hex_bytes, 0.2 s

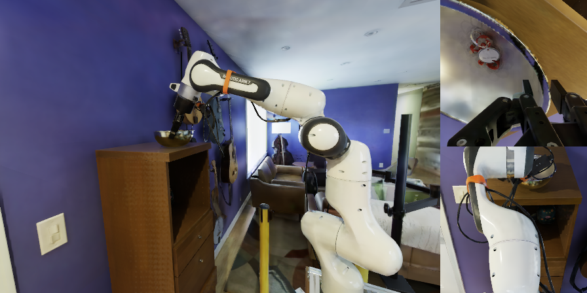R -206 33 755, -47 87 17, 14 27 -95, 26. Camera 695, 0 12 99, 100 4 0

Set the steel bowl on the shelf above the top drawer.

8008008007F97FF808FFD
